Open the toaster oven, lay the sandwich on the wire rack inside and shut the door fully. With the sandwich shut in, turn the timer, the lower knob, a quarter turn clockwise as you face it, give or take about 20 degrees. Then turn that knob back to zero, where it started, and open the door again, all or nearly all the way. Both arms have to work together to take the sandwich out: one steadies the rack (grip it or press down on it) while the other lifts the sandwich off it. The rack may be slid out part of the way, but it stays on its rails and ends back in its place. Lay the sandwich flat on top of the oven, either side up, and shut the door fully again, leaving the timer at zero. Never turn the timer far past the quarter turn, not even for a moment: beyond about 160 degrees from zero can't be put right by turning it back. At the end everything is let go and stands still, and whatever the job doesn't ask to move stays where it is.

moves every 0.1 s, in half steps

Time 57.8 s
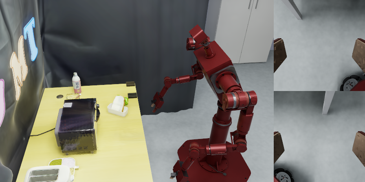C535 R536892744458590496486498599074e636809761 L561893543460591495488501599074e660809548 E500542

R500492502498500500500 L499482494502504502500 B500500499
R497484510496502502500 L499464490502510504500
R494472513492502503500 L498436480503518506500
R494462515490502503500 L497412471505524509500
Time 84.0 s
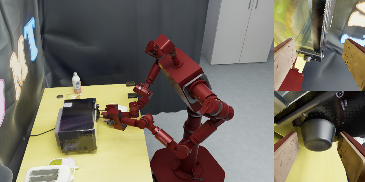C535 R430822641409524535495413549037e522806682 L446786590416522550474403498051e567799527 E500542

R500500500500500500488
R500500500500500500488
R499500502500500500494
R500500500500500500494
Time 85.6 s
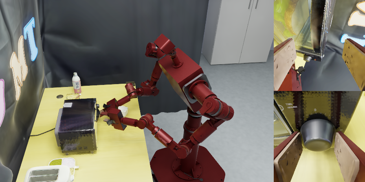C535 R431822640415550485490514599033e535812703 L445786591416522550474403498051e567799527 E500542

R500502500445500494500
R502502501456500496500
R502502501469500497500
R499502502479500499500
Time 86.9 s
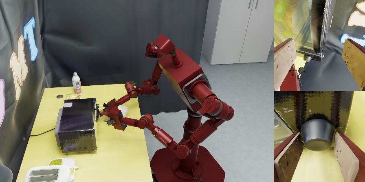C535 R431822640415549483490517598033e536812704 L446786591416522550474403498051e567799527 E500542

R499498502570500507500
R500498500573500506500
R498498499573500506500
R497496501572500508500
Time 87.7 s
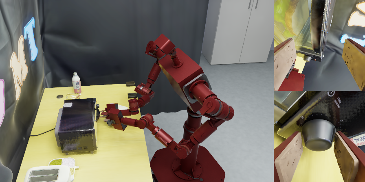C535 R431822641410529532494418557032e525806683 L446786590416521550474403498051e567799527 E500542

R498498499552500505500
R500498500535500503500
R500498500523500502500
R501498498512500502517
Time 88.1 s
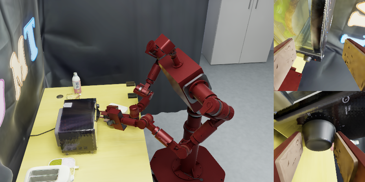C535 R431822641409518538497407536038e523805679 L446786590416521550474403498051e567799527 E500542

R503498499504500500517
Re512500496
Re511502498
hold
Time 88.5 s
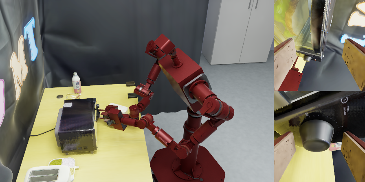C535 R430821641409517539497406535048e524805679 L446786590416521550474403498051e567799527 E500542

hold
hold
R516498493494500500500 L486504508500500500495
R533494487487500499500 L474508518500500500495
R550488483479500498500 L465510523499500502491
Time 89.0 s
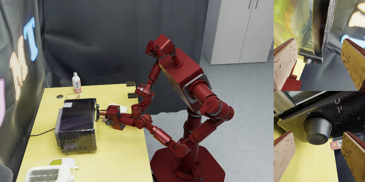C535 R435820639409520537496409541048e527805679 L442788592416522550474404497045e564798529 E500542

R559484480475500499500 L461512528499500502491
R541488494461504502500 L467510526500500500492e469480507
R522490510448506506500 L472506522500500500494e472480500
R510488519444506506500 L484502509499500502481
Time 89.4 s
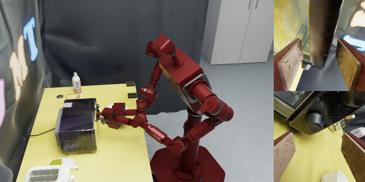C535 R443817639410529531500428569048e534807682 L435790597416521550474403497030e559795531 E500542

R507490522440508507500 L494500504500500500482
R506490524440510507500e502514544 L497500501500500500494
R503490525441508507500e499514547
R503490525441508507500 L516504502e506504483
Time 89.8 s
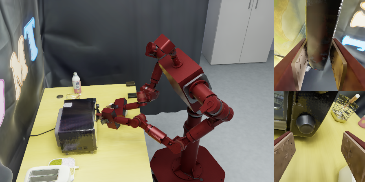C535 R444814643409537521509468594048e536810690 L435790597415521549475403498022e560795531 E500542

R505492526440508507500 L535508505e520514482
R504490523440508507500 L547514505500500500507
R504490523441508507500 L555520506
R505490526440508507505 L562522494501500496514
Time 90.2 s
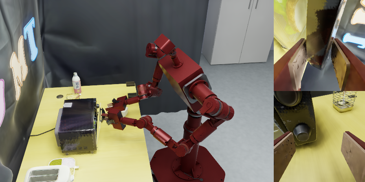C535 R445811648408539508515516598050e542812700 L446792598416521549475403498030e567799528 E500542

R505490526440508507505 L563522481502500494510
R503488525441508507500 L558522460500500494516
R504488523441508507500 L556524444499500491514
R505492521448508506500 L548532437500500489500
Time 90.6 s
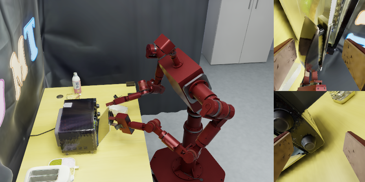C535 R446809652406535498519555581053e547812710 L457796592417525550470405497051e577803522 E500542

R504494519457506505500 L540540436500500489500
R501494513470504506500 L535546436501500487500
R502496511481502504500 L534552440501500485500
R500500489484500498500e520496486 L530566462502500484500
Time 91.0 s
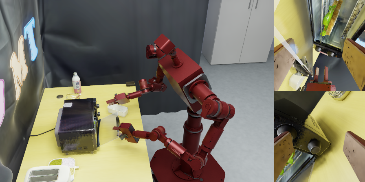C535 R446807655405531492519575563053e552812715 L466808577420534550459409496051e585803508 E500542

R500506468483500494500e516498463 L525576486501500481500
R500510438474500490507 L517570496501500485500
R496512415465500486507 L509564499502500490500e515508512
R495512400459498484510 L504548501e511508515
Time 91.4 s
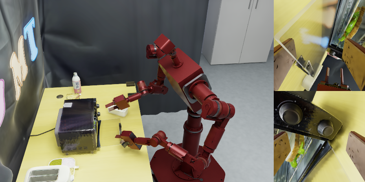C535 R446810640408537484526585545063e553811705 L470823576424541551450414495051e589804507 E500542

R496512392455498483508 L502536501
R496512398459498484500 L518516498
R497510407463498486500 L534502494
R498508433472500489500 L552490492
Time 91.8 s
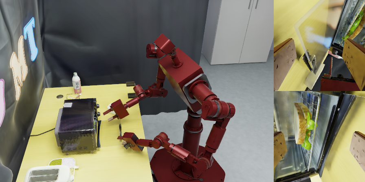C535 R446813619413540472536591519068e550809693 L475824576424540551451413495051e594805508 E500542

R498504454481500493500 L564486488
R500502478491500496500e478504500 L537454486
R500500496e475508514 L509422486
L456436492494492500495e445504530
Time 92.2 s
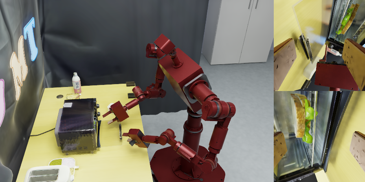C535 R445813614414541469538591513068e547809691 L480814572423542549450414495050e597804506 E500542

L410464500489484496495e413506565
L392482508490482494492
Re483504511 L385496509489482496493
Re478506513 L391500511491484496492
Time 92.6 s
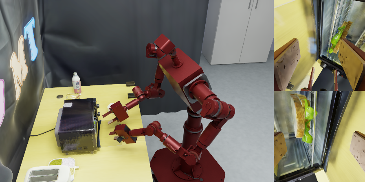C535 R445813614414541469539591513068e546810692 L457812573420549535447416495040e577803519 E500542

L399498511491486496493
L427500506492488499500
L451500505494492500500
L477498504
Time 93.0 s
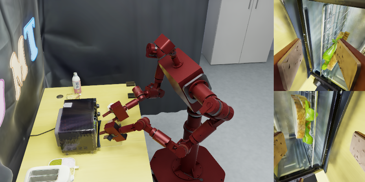C535 R445813615414541469538591513068e545810693 L444812575418551526446416495036e565798527 E500542

Re486504510 L496496500
Re486502508
hold
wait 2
R482504495 L488508504
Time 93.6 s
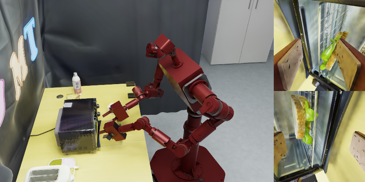C535 R445813615414541469538591513068e543810694 L443811575418551526446416495036e564798528 E500542

R465508491 L478514507
R450508485503500499500 L470516510502500501494
R439508481 L465518512502500501494e470480495
R439506479 L463520512e466476493
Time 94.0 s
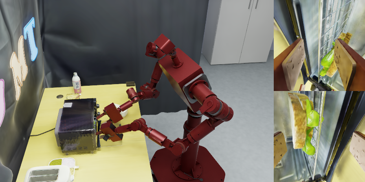C535 R434815611414541470539591515068e533809690 L436816577418551526446416494031e560795529 E500542

R445504481 L463516512
R447504482 L470514510500500500495
R446502479 L477512510501500498495
R453500484 L485508505500500500479e482484491
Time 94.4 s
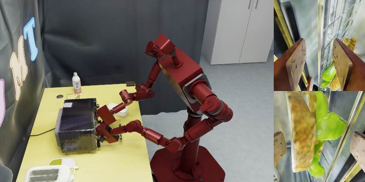C535 R422816607414541470539591515068e524807686 L430819579418551526446416494019e555791530 E500542

R460500487 L495502502500500500479e487488482
R476508491500500500488
R491512496500500500488
R509508504
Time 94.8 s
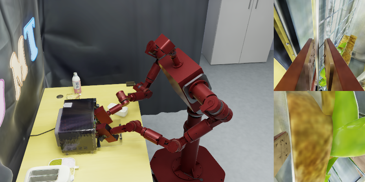C535 R418817605414541469538591514058e521806685 L429819579418551526446416495009e553790529 E500542

R522502509
R530502511 Le492490482
R534502513 Le491488479
R535502514e536510512
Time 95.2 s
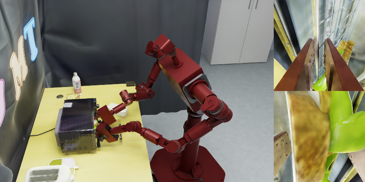C535 R423817607414541469538591513057e525807686 L429819579418551526446416495009e553789527 E500542

R535504514e536510512
R534504513
R527502513
R511494504498500506490 Le492490482
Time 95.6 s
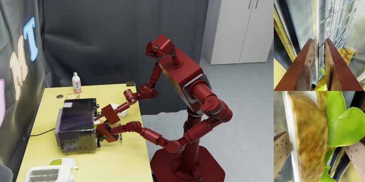C535 R430816610414540469537592513054e532809689 L429819579418551526446416494009e552789526 E500542

R496482499496500511490 Le490488481
R494478500496500516489
R498478499495500518491
R502482501494500517492e503506520
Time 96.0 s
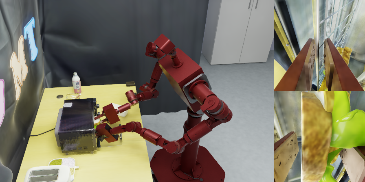C535 R430812610410528468527596509039e534810691 L429819579418551526446416495009e551787524 E500542

R506484502494500517494e505506521
R512480507496498516475
R519478507497498514475 Le492490486
R522478509498500512471 Le492490486
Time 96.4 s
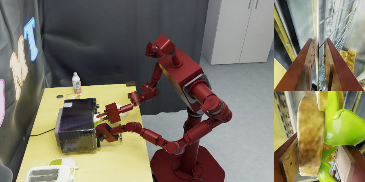C535 R432808611408518466517598506029e536811695 L430819579418551526446416494009e551787523 E500542

R524478509497500507472
R513488505499500504472
R504498501500500500473
hold
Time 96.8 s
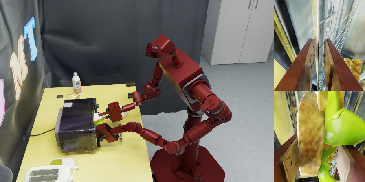C535 R435805612407514466514599505029e539811696 L429819579418551526446416495009e551786523 E500542

hold
hold
hold
R517500506
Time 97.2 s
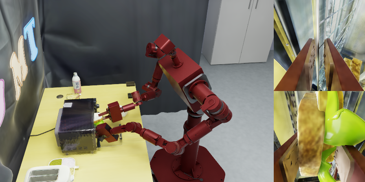C535 R435806612407515466514599505028e539811696 L429819579418551526446416495009e550786522 E500542

R534498513
R564496522500498500490
R588494532500496500490
R599480534500496500490
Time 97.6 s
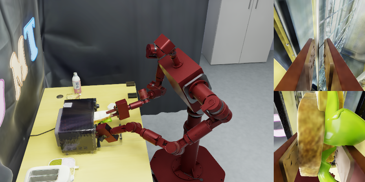C535 R451803617408514464513599505028e551811703 L429819579418551526446416494009e550786522 E500542

R602466531
R564428507
R522398487501504498490
R503384480497506497490e506484406 L500500500500500500522
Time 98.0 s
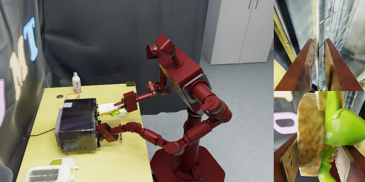C535 R462786618407515466513599506028e559809699 L429819579418551526446416494017e550786522 E500542

R498384478497506497490e494478397 L502498501500500500522
R457410494501504492490 L517490494500502500506
R419434510503498486490 L530482488
R402462522502496484490e370494455 L551474483
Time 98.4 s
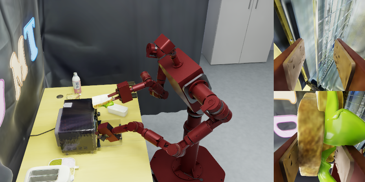C535 R451769618408523467521597508028e548805681 L434816578418551527446416494031e553788518 E500542

R391482529502494484490e353494482 L565468480
R385492533506494485490 L584476481503506503508
R389492528506494485490 L600484485507512505508
R403502514506496485490 L613496485509516504507
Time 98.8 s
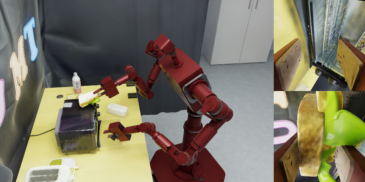C535 R427768624414535464532594514028e521802677 L454810575419548534447415495040e567794506 E500542

R414510495503498486490 L618500487511518504505
R433522490504500491490 L618506487511518504508e611526450
R449524487503500493490 L618506489509518504507e616518454
R473524492502498494505 L582538497507512503500
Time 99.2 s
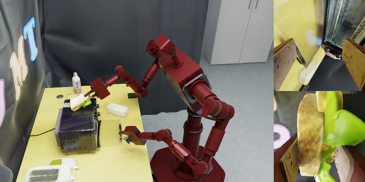C535 R414772622417542465539591517028e510797675 L477812572423542548450414495050e588798496 E500542

R491520496501500496500 L548566503506508502500
R496518499503500493514 L514566509
R498516499505500491500 L485560511
R498516499504500489505 L465532512
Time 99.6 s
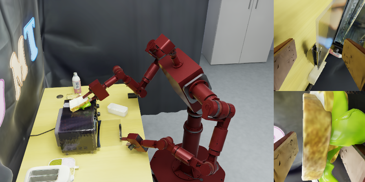C535 R413776622419548466544588519043e509796674 L479826574424541550450414494050e594800497 E500542

R498512499504500489500 L453506512
R511508504503500493507 L452498507
R524506509501500496506 L459498506
R533502515 L477498504e482502512
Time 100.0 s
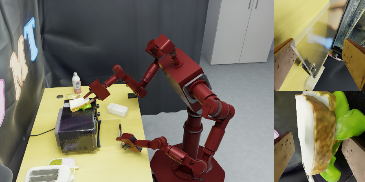C535 R416777623422552467548585520050e509796673 L470826575424541550450413495050e586799499 E500542

R540498518 L495496502e499504508
R539498515
R534500513
R519500507e500506511
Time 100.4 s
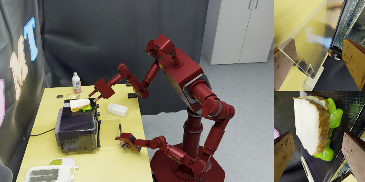C535 R423777626422552467548585520050e513798674 L469825575424540551450413495050e586800500 E500542

R504502501e493502508
hold
hold
hold
R515496506 L500482500
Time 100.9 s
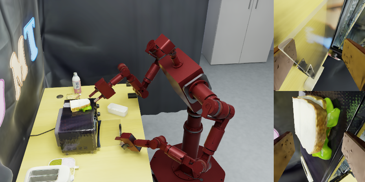C535 R424777627422552467548585520050e513799675 L470825576424541551450413495050e585799500 E500542

R527492513499500504500 L500460500
R544488519497498507515 L490434498498500506500
R558484522496498509515 L482410497496500509500
R548488521497500507500 L467406496498500512500
